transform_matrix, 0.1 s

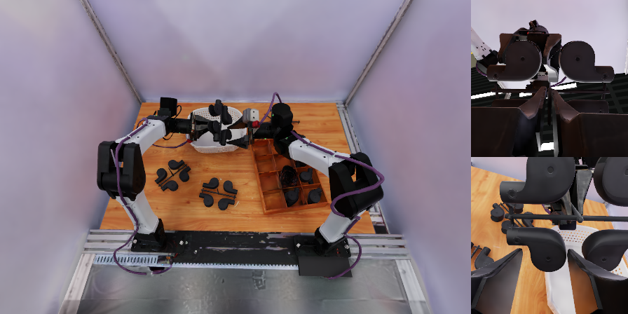R 345 40 242, 1 100 -5, 95 1 31, 53. L 378 100 256, 4 -99 -16, 96 -1 29, 4. Camera -110 -2 853, 51 3 -86, 2 -100 -2
right matrix: -0.313 0.950 0.008 0.345 0.053 0.010 0.999 0.040 0.948 0.313 -0.054 0.242; gripper: 0.053
left matrix: 0.285 0.958 0.040 0.378 0.166 -0.008 -0.986 0.100 -0.944 0.288 -0.161 0.256; gripper: 0.004

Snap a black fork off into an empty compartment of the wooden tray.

right matrix: -0.287 0.957 0.033 0.350 0.072 -0.013 0.997 0.046 0.955 0.288 -0.066 0.232
left matrix: 0.285 0.958 0.039 0.378 0.165 -0.009 -0.986 0.100 -0.944 0.288 -0.160 0.256; gripper: 0.000
